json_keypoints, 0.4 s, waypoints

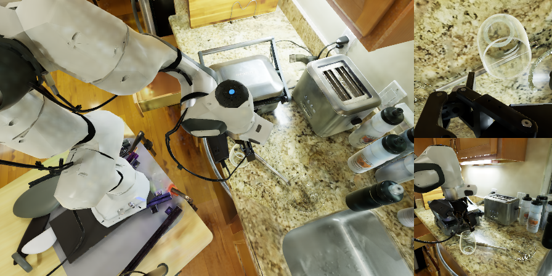R 393 -177 145, 22 -9 -97, 37 93 0, 84. Camera 90 -339 871, 27 33 -90, 77 -64 0
{"arm": {"points": [366.4, -166.5, 261.4, 373.2, -225.6, 144.9, 412.0, -129.3, 144.6]}}

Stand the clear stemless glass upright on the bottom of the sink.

{"arm": {"points": [366.7, -165.6, 203.4, 373.3, -224.6, 86.9, 412.4, -128.5, 86.6]}}
